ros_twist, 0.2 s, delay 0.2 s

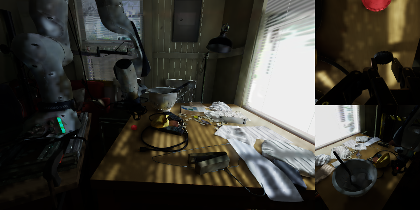R 358 38 32, 24 37 -90, -82 57 1, 29. Camera 182 -676 324, 38 88 -28, 92 -40 2

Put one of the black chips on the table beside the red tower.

twist: {linear: {x: -0.002, y: 0.001, z: -0.001}, angular: {x: 0.00, y: 0.00, z: 0.00}}
gripper: {position: 0.000}
